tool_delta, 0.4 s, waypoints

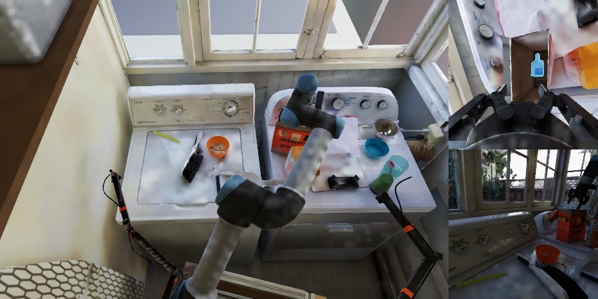R 337 983 902, 14 93 35, -23 37 -90, 72. Camera 1242, -1 81 58, 100 1 0

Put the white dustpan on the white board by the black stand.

R460508408499496487462
